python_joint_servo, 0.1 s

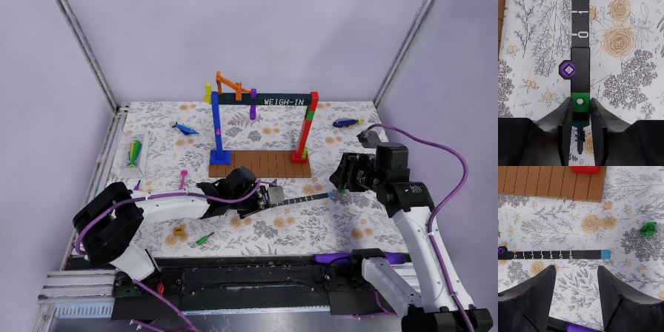R joints 2 45 49 -43 -14 8, 235 -252 210, 74 26 -62, 13 -96 -25, 44. L joints -55 88 47 -4 10 26, 210 -18 81, 26 -67 -69, -96 -16 -21, 18. Camera -199 42 899, 57 -4 -82, -3 -100 2
right.servo_j([0.037, 0.793, 0.853, -0.753, -0.243, 0.142])
right.gripper.move(0.044)
left.servo_j([-0.960, 1.532, 0.822, -0.076, 0.172, 0.457])
left.gripper.move(0.018)

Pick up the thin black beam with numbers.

right.servo_j([0.136, 0.834, 0.864, -0.702, -0.105, 0.380])
left.servo_j([-0.968, 1.556, 0.864, 0.031, 0.022, 0.517])
left.gripper.move(0.000)
